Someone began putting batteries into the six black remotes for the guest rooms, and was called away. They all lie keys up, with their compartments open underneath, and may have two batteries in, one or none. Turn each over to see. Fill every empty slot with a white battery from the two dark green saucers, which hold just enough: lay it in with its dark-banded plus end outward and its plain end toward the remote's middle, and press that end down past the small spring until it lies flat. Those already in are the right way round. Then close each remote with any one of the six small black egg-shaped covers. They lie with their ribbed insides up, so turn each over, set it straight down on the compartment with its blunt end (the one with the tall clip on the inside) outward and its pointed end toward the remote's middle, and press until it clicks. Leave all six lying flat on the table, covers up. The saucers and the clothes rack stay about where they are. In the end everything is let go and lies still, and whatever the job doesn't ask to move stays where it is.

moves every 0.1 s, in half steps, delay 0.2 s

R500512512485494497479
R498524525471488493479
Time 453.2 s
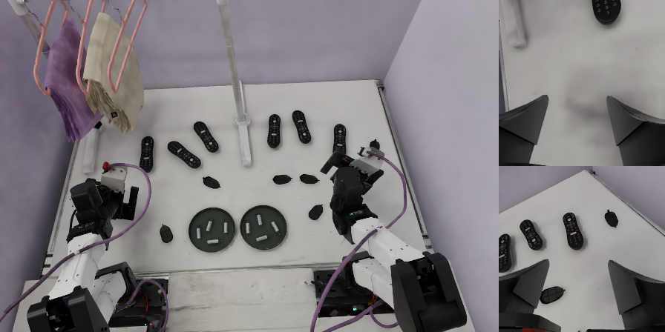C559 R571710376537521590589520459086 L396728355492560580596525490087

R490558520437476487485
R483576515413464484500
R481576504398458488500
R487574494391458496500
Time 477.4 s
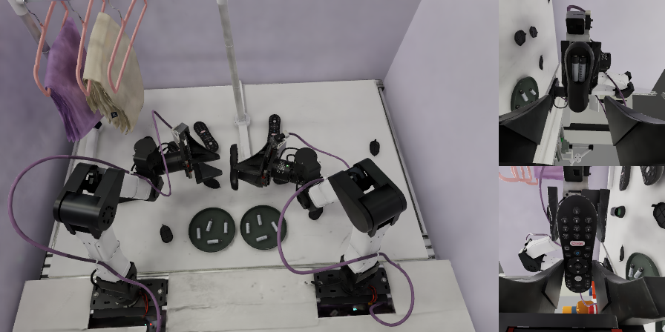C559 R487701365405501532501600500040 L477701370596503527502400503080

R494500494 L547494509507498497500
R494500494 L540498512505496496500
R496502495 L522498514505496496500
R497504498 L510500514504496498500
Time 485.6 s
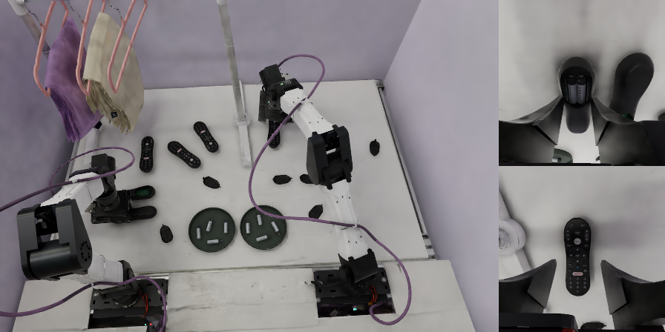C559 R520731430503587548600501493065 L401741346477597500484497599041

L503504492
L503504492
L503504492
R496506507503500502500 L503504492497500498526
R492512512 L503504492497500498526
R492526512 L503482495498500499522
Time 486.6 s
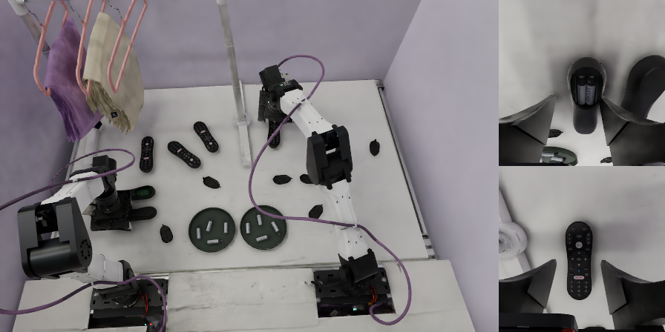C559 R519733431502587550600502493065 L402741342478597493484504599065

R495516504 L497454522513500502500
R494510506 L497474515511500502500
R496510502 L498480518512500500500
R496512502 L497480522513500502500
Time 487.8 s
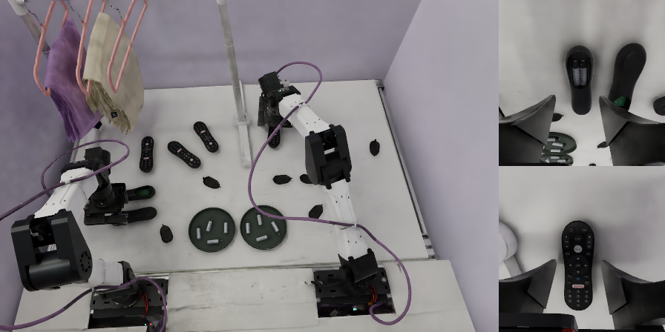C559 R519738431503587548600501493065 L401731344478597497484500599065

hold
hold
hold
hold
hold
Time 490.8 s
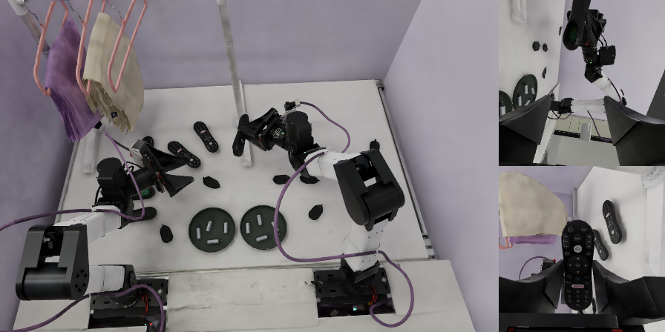C559 R491703398425520564528596503040 L458696363583510555503401514079

R479460389501468539490 L597504508523544494500
R492476428502480523490 L586512503516534494500
R500482464503488514490 L567504496512520496500
R503482485506494509490 L557496497512512496500
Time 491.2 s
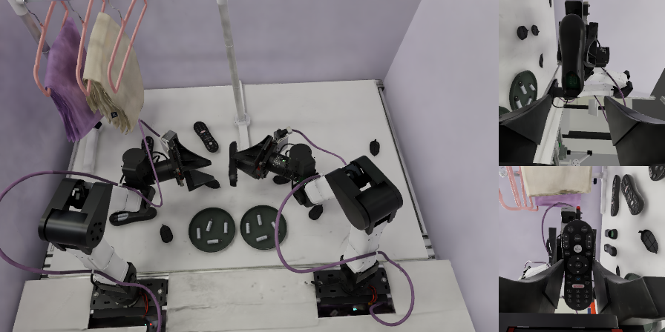C559 R486702374412504546504600499040 L472700364594503533502400505079

R500480493509496508490 L554490497509506497500
R502484494508496505490 L556488503509502497500
R502486494508498505490 L546488506509500497500
R502488494507498504490 L536488507508498495500
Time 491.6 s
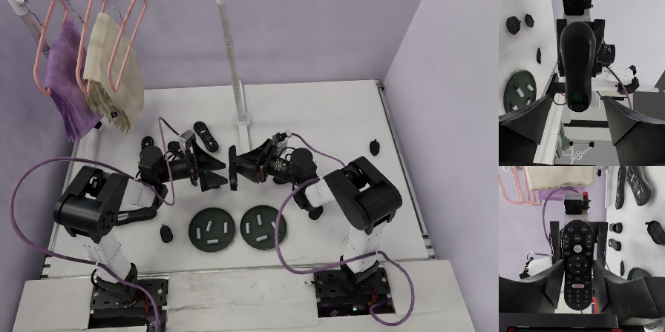C559 R486702372411502545501600498040 L482701363597502525502400503079

R502490497507498504490 L522490507507496497500
R501494498 L511490505507496497500
L508488503507498497500
L506488502507498497500
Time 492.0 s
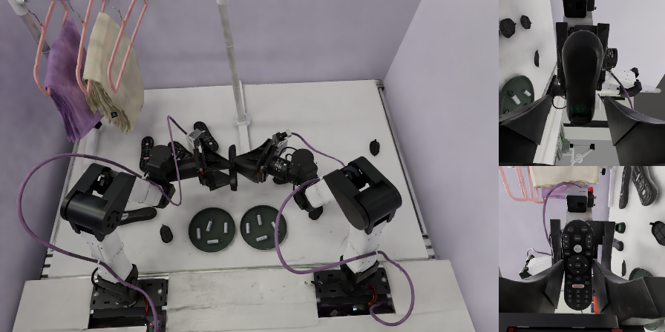C559 R486700371410499544499600501040 L487701364597502525502400503079

L506488499507500497500
L506488499507500497500
L506488499507500497500
L503490499507500497500
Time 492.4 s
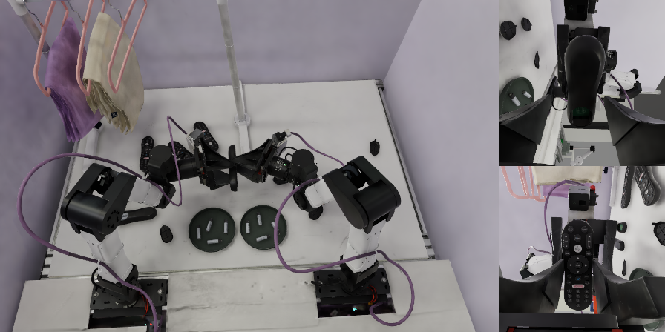C559 R485700371410498543498600502040 L487701364597502526502400503079

L502492501
L500494500
hold
hold
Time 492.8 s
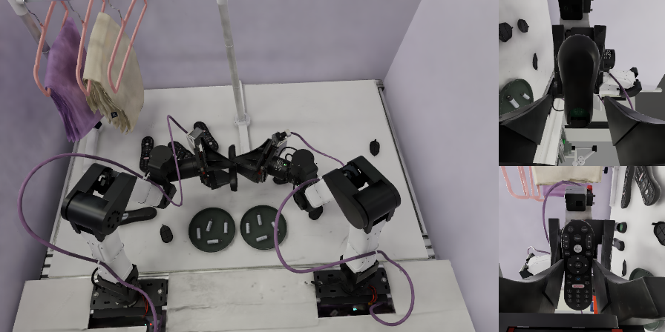C559 R485700371410498543498600502040 L487700364597500526500400500079

hold
hold
L500502500500500500460
L500502500499500502460
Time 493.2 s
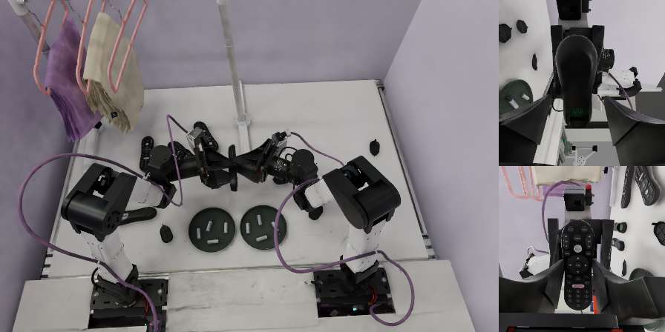C559 R485700371410498543498600502040 L487700364597500526500400499079

L500502500500500500460
L500502500498500499484
L500502500498500499485
L500502500500500500485
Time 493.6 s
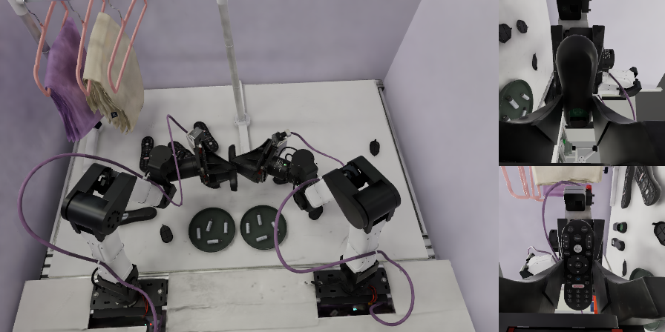C559 R485700371410497543498600502040 L487700364597500526500400499041

hold
hold
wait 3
R500502500499500497527
R500500500499500497527
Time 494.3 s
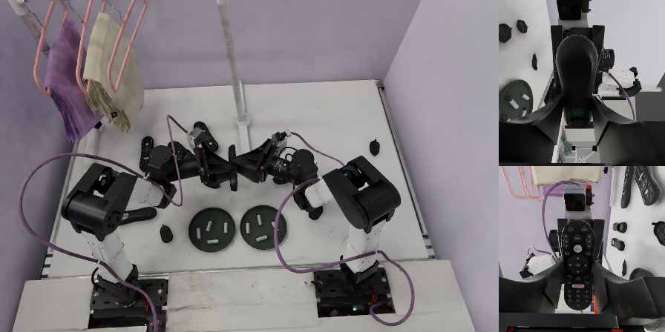C559 R485700371410498543498600502040 L487700364597500526500400499041

R500500500501500498523
hold
R500494500
R500494500
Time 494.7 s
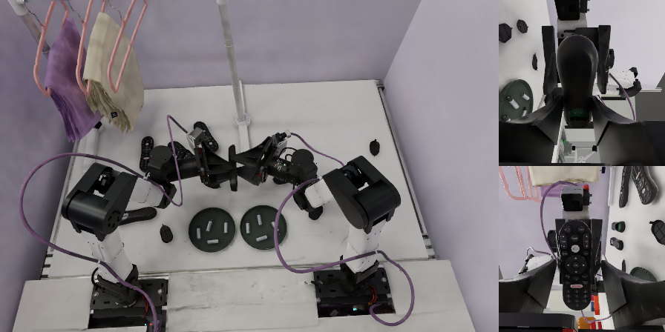C559 R485701371410499543499600500065 L487700364597500526500400500041

R500494500
R516494501 L487500498
R535494501 L475500498499500502490
R551496502 L460518500483490508490
R562498504 L448536500467482514490
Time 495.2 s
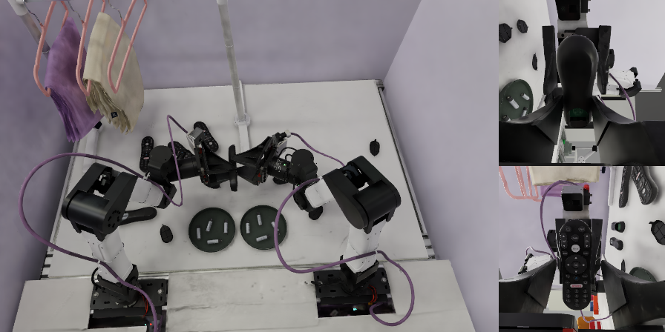C559 R486701371410499543499600501065 L487700364597500526500400500041

R542498501 L440572497440470526490
R522496495 L441596500422460535490
R507494493 L434614491413452546490
R503494495 L426628478407450554490
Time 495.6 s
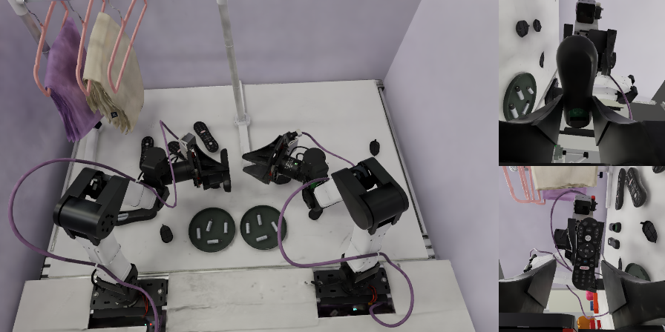C559 R493701372410500544500600500065 L481705365594510534505401515041

R504494498 L412630459409450563490
R506494499 L404628445410452568490
R506494499 L393622433414454578490
R504496501 L385612423415456583490
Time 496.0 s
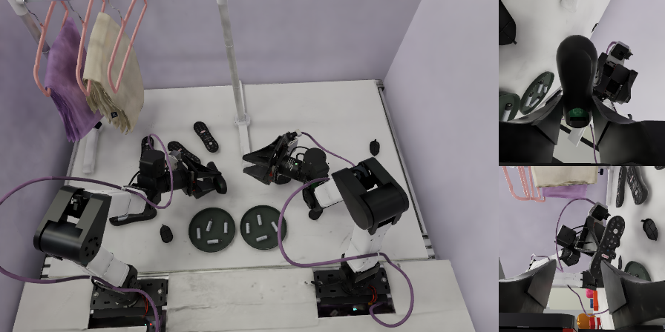C559 R493701371410499543500600501065 L472718365578545545517417553041

R503496502 L374590423419460595490
R502498501 L361572420420464605490
R502498501 L356552421424470613490
L356538416424476617490
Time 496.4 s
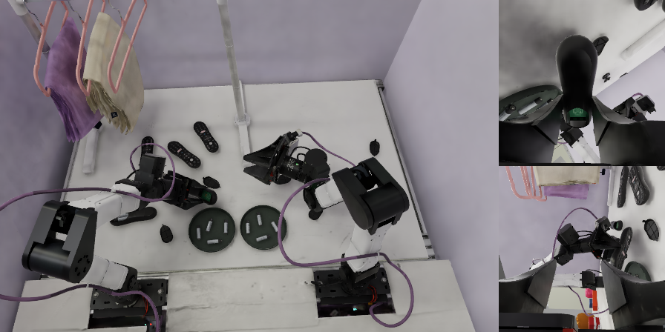C559 R494700371410498543499600502065 L458731360544582536527450582041

L393540445437486597490
L429540473450494577490
L462540492468498549490
L484536502481500529490
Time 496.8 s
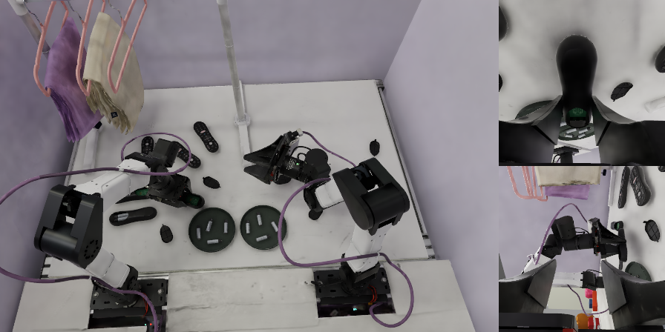C559 R494700371410498543499600503065 L445736358499599514534487593041

L493526503489498517490
L501518510493500510490
L502510508496500507490
L501508506496500507490
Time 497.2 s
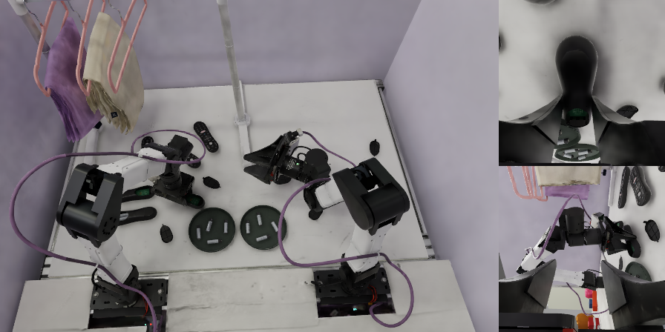C559 R494700371410498543499600503065 L445742361486599508536498593041

L497508498496498507490
L495508497496498507490
L493508493494498506490
L489508491493498507490
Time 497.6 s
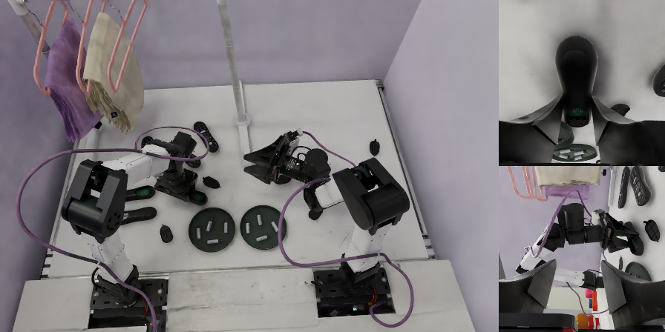C559 R494700371410498543499600503065 L447742364487599509537496593041

L490508489493498507490
L489508488493498507490
L488508485493498507490
L488508485493498507490
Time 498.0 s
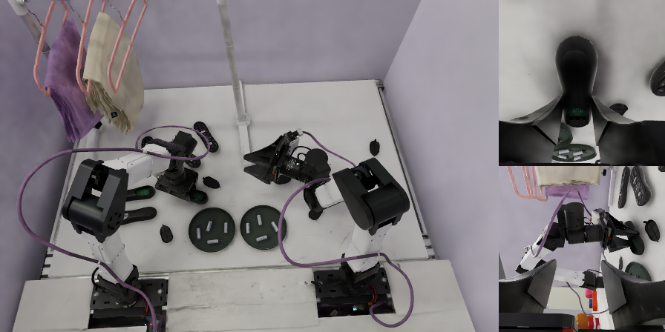C559 R494700371410498543499600503065 L447742365487599509537496593041

L490508486494498506490
L490508486494498506490
L490508486494498506490
L490508486494498506490
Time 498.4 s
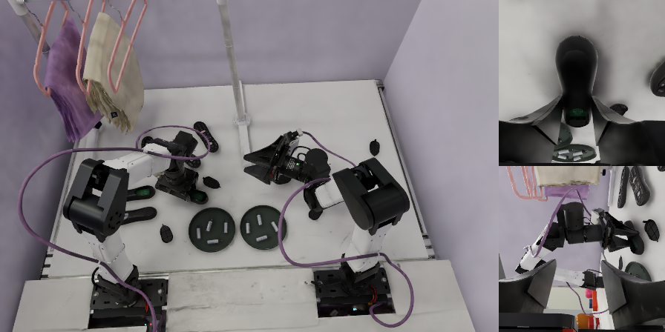C559 R494700371410498543499600502065 L447742365486599509537497593041

L490508486494498506525
L490508486494498506525
L490508486495500504522
L490508479492500505500
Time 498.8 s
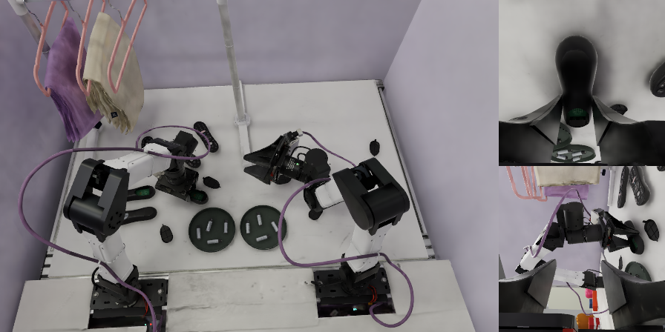C559 R494700371410498543499600502065 L447742365486598510536496593053

L490510479492502505500
L490508479492502505500
L490508479492502505500
L490494479492502505500
L490478479492502505500
L477450492498514503500
L468422513508526503500
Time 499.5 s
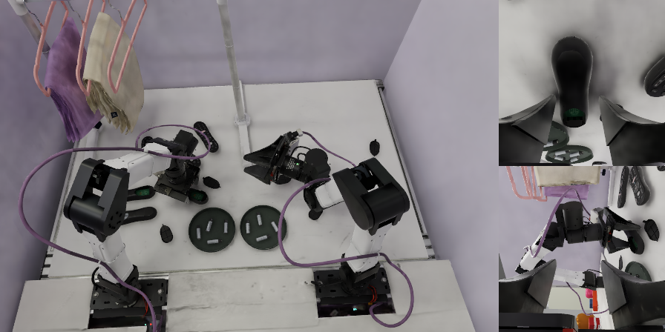C559 R494700371410498543499600502065 L447742366485598510535496594065

L463414564531570504500
L458410609551608507500
L442408651570634524500
L432406685586644539500
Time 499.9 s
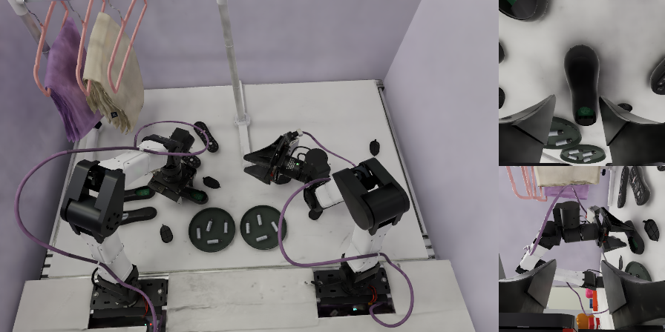C559 R494700371410498543499600502065 L442738365482598511549499587065

L397412688593632565500
L367412686599618583500
L361436648584590583500
L369450618570566576500
